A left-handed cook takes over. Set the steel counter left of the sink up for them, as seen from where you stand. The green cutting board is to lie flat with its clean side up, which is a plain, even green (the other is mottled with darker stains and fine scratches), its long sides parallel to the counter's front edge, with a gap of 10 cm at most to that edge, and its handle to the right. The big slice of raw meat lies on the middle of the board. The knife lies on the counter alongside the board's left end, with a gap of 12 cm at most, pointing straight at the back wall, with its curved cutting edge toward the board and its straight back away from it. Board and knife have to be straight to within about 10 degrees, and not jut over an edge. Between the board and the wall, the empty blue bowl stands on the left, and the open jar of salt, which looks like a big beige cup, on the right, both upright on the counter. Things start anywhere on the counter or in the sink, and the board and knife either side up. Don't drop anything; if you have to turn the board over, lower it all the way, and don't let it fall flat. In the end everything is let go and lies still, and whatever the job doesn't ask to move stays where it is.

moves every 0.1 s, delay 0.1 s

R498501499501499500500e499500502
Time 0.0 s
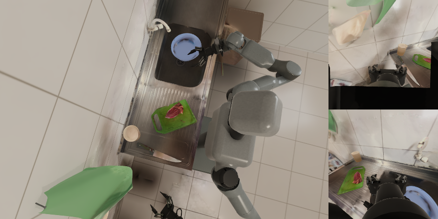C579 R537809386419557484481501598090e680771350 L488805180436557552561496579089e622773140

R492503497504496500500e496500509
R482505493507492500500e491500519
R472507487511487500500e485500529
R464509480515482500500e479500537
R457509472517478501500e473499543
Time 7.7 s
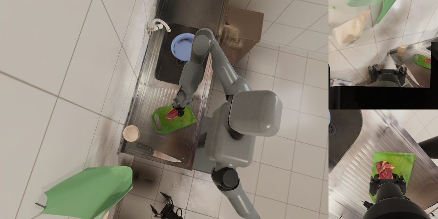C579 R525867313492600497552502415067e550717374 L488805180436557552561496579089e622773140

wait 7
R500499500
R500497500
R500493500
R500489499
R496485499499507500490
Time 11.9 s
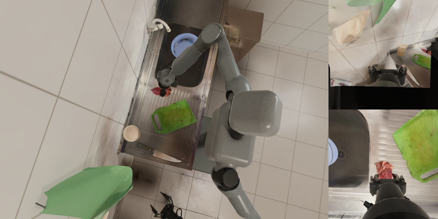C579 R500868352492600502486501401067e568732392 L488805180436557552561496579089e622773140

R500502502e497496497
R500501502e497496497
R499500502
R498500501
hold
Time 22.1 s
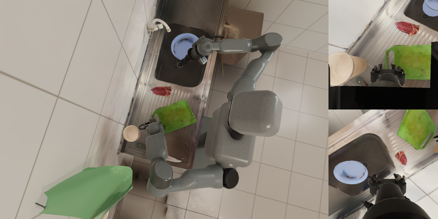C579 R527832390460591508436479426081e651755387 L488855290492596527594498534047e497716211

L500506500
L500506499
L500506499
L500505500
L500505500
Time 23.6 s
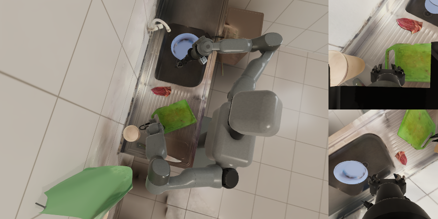C579 R527832390460591508436479426081e651755387 L487862290492596527594498534047e495720212

L501503501
L500502502
L500503501
L500503501
L500503501
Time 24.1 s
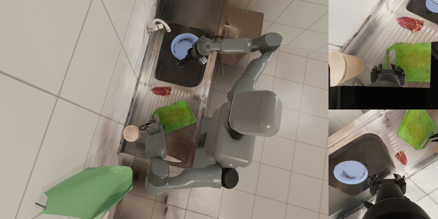C579 R527832390460591508436479426081e651755387 L487863290492596527594498535047e494722212

L500503501
L500503500
L501503500
L501504500
L500504500
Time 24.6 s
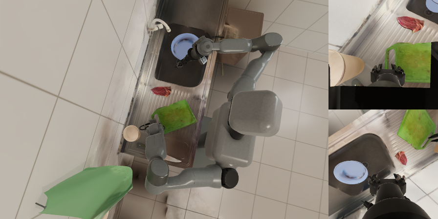C579 R527832390460591508436479426081e651755387 L487864290492596527594498534047e494723212

L500503500
L500500500
L500500500
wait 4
L500500500500500500460
L500502500500500500460
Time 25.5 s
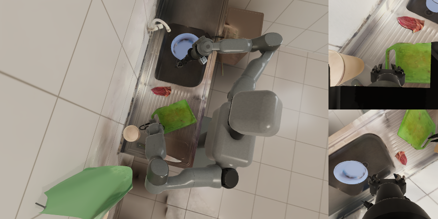C579 R527832390460591508436479426081e651755387 L487864291492596527594498534041e494723212

L500502500500500500465
L500502500500500500479
L500502500500500500479
L500502500500500500479
hold
L500501499
L500500499
hold
L500500500
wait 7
L500498500
L500497500
L500493500
L500489500
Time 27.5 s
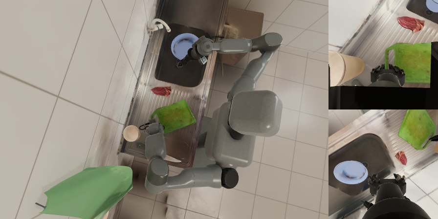C579 R527832390460591508436479426081e651755387 L487864290492596527594498534022e494723211

L503484500505497495490
L506482500510494489490
L502488500508495492490
L499495502503498498490
L500498503
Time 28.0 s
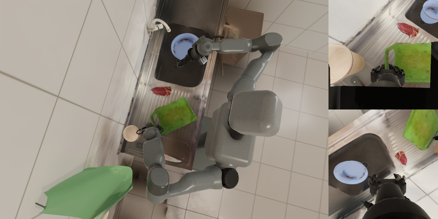C579 R527832390460591508436479426081e651755387 L488858289499594534591487539022e495722203

L501498503
L501498503
L501498503
L501498502
L501498502
hold
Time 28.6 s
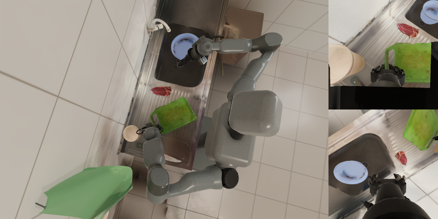C579 R527832390460591508436479426081e651755387 L488858290499594535591486539022e495722203

hold
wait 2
L503499498501499498490e500501495
L512496494504495490490e501504481
L522490489509488481490e503509461
L529481487514483474490e507515445
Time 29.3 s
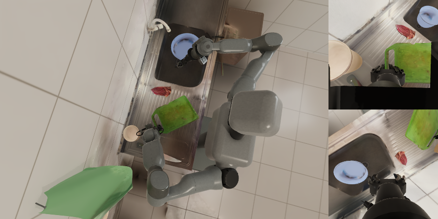C579 R527832390460591508436479426081e651755387 L491855289507592540587475543022e496723197

L532469488519481469490e514519434
L528455492523479466490e521523429
L518443495527478467490e528526429
L507434494530478469490e535527433
L497432489530479473490e538526441
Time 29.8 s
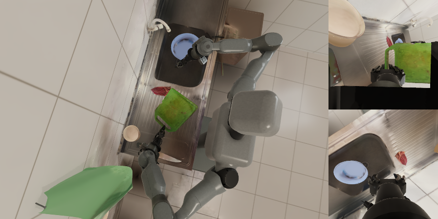C579 R527832390460591508436479426081e651755387 L502830286529555579539418542022e505733165

L488438485526481479490e537522452
L487451484521486485490e531517466
L492471488513492491490e519511480
L498491494505496496490e508505492
L501499498
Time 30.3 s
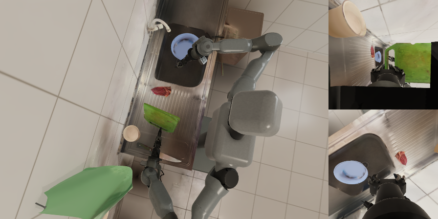C579 R527832390460591508436479426081e651755387 L495804279517514598506401514022e519742146

L502501499
hold
hold
R498500498e498500502
R492501494498498501500e495499503
R485503487496496502500e491499506
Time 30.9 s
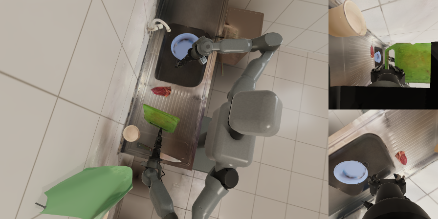C579 R526832390460591508436478426081e650755388 L496804279516514598505401513022e520742145

R478504481494494503500e486499509
R472505473492493505500e482498511
R467506467491491506500e479498512
R465507462490490506500e474499514
R464507455488489506500e470500515
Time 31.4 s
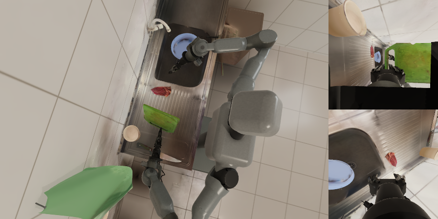C579 R512833377451587491448463423081e643755392 L496804279516514598505401513022e520742145

R463506449486488506500e467501515
R464505445484488507500e464502514
R466503440483487507500e462504513
R471502437483487506500e460506512
R474499435482487507500e458508511
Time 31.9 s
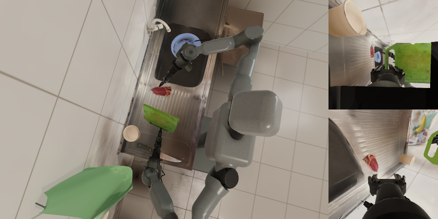C579 R494832348445572457471436429081e627756398 L496804279516514598505401513022e520742145

R478497434480487507500e458510508
R484496435480487506500e457512506
R488494436480487505500e457514504
R493492438480487504500e457516502
R497491442480488504500e459517500
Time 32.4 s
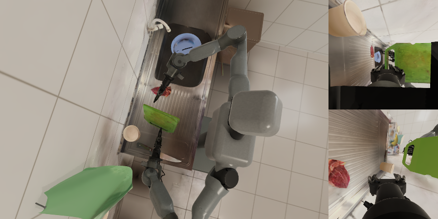C579 R485825315451543425495412453081e608761402 L496804279516514598505401513022e520742145

R501489447480489504500e462517498
R504489452480489503500e464518496
R506488458481490502500e466518494
R508489463483491502500e470517493
R509489468484492502500e474516493
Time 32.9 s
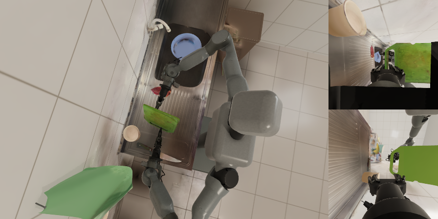C579 R486815291464510407507401487081e591769400 L496804279516514598505401513022e520742145

R508490474486493501500e477515493
R508492479488494500500e481513493
R507493484490495500500e485511494
R506497488493497500500e489508495
R503499492496498500500e493505497
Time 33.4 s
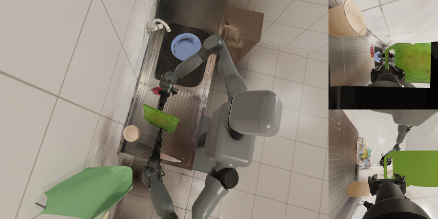C579 R490808281473488404510401510081e581775397 L496804279516514598505401513022e520742145

R502500496e497503498
R501500498
hold
hold
hold
R500500497500500500465
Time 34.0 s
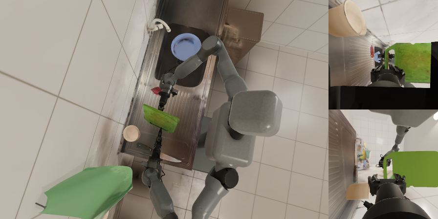C579 R491808280474486404510401512081e580776397 L496804279516514598505401513022e520742145

R501500495500499499465
R501499495500499499474
R501498495499500499492
R501498495e493493500
R501499495499499499500e492491500
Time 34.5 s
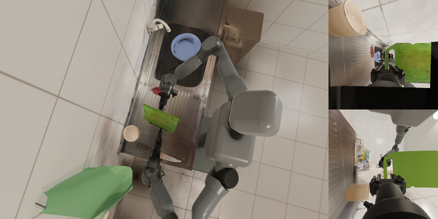C579 R491808279474485404508401513047e579776397 L496804279516514598505401513022e520742145

R501498495
R498497496
R498499496
R498499495
R498499494e493493499
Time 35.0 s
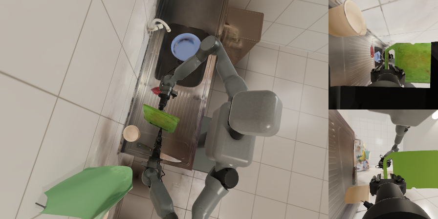C579 R491808277475485404508401513047e577774396 L496804279516514598505401513022e520742145

R499498494e492491499
R500498494
R499497494
R499498495
R500498496
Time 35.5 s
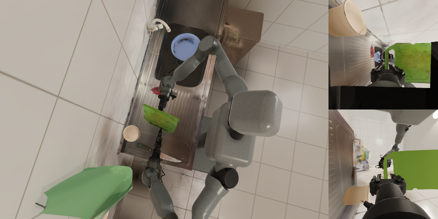C579 R490807274475485404508401513047e574773396 L496804279516514598505401513022e520742145

R500499498
hold
hold
hold
R500499499500500500460
R500499500500500500460
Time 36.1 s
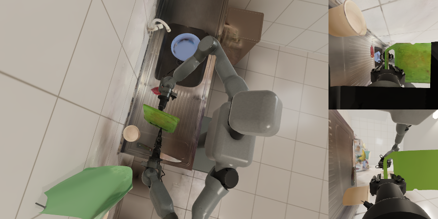C579 R490807274475485404508401513041e574773396 L496804279516514598505401513022e520742145

R500500500500500500465
R500500500500500500478
R500500500500500500478
R500500500500500500478
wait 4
L500499500500501500515
L500499500500501500515
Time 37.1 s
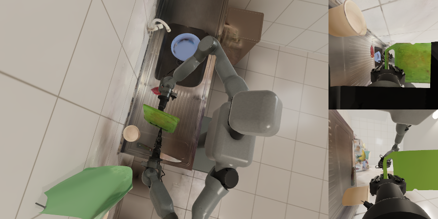C579 R490807274475485404508401514023e574773396 L496804279516514598505401513022e520742145

L499500500500500500513
L499502500
L499502500
hold
hold
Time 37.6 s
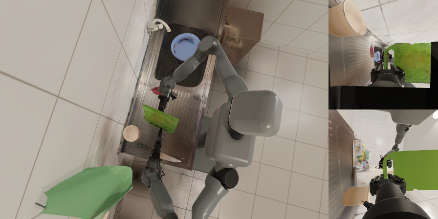C579 R490807273475485404507401513023e574773396 L496804279516513598505401513035e520742145

L499500497
L499500495
L498500494
L498500494e499490503
L498500495e497487505
L499501495
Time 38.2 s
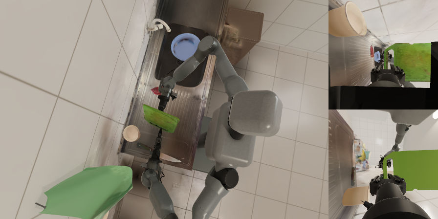C579 R490807274475485404508401513023e574773396 L495803277517513598505401513035e520741145

L499500495
L499499495
L498499495e498489505
L498500495e496486507
L498501495
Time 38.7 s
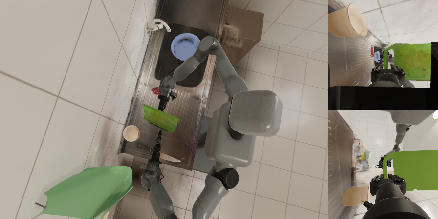C579 R490807274475485404508401513023e574773396 L495803275517513598505401512035e520737146

L498501494
L499500495
L499500496e496488507
L499500498e495487508
L500501499
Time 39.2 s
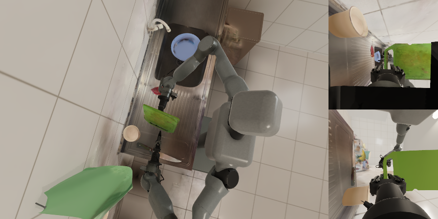C579 R490807274475485404508401513023e574773396 L495803273517513598505401512035e519734148

L499501499
hold
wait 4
L489504493501498503500e502504497
L463514472504492512500e509516488
L440529442505486521500e518529477
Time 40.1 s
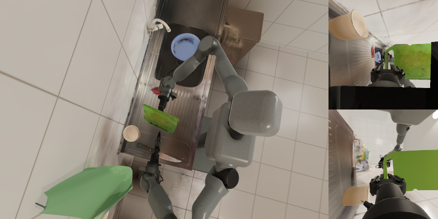C579 R490807274475485404508401513023e574773396 L491804271514512598509401511035e520735147

L437543414503483527500e527536472
L453550399499486527500e532535472
L477549404496491522500e530529478
L491534433496495514500e521517486
L497515471498498505500e509507495
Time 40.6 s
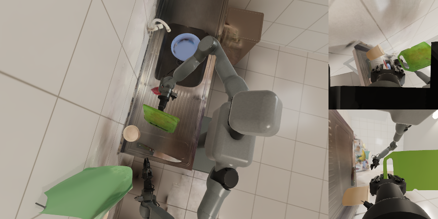C579 R490807274475485404508401513023e574773396 L472824230490511599547413514035e532749136

L498501494
hold
hold
hold
R501502498501500500490e500498500
R504506491504498499490e496494500
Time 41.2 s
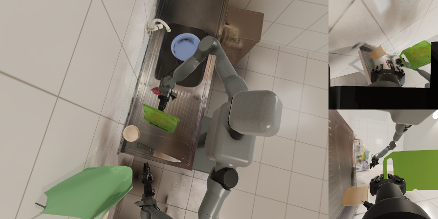C579 R490807274475485404508401513023e573772396 L472826225488512599549414516035e534751135

R509511482508496497490e491488499
R515515474511493496490e485482498
R522521471515491495490e481475496
R527529473519490495490e479469495
R533535479522489494490e479462493
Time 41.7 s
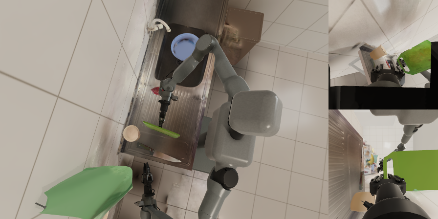C579 R496818265483506402500400494023e568764395 L472826225488511599549414516035e534751135

R537542490526490494490e480455492
R541547505529490494490e483449490
R542549523532491493490e488444488
R541549543534493493490e493441486
R541543561535495494490e500438484
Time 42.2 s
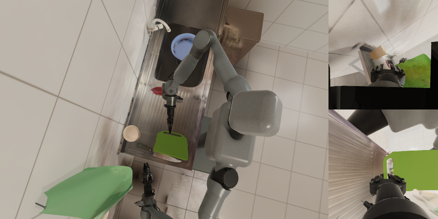C579 R516845269502555416492417445023e561741390 L472826225488511599549414516035e534751135

R539536576536497494490e506438483
R538525587535499493490e512441481
R536514592534501493490e516444481
R535504591531503494490e520449481
R534495583527504495490e522455482
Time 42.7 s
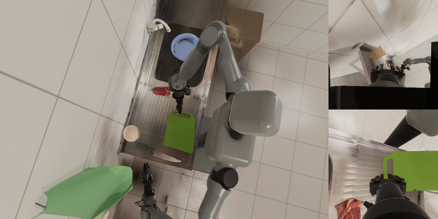C579 R536861313513592463486465408023e564714382 L472826225488511599549414516035e534751135

R532490574524504495490e522463483
R528487560519504495490e520471486
R522488544513504496490e516479489
R514492526508503498490e510487493
R507496511504501499490e505494497
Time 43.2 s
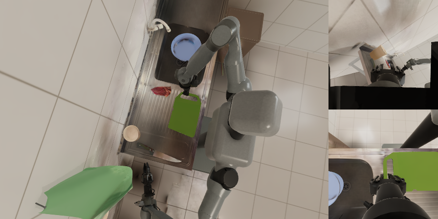C579 R549857344519598494478498403023e573699375 L472826225488511599549414516035e534751135

R504499503
R503500501
R503500501
R503500501
R503500501
R502500501
hold
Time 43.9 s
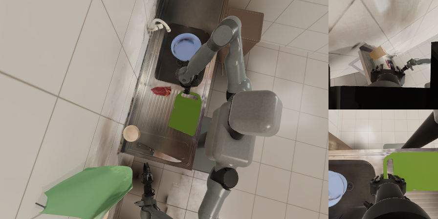C579 R550857346519598496477500403023e574698375 L472826225488511599549414516035e534751135

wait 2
R500502500
R500504500
R500505500
R499505500
R498505500e501509509
R498506500e502510510
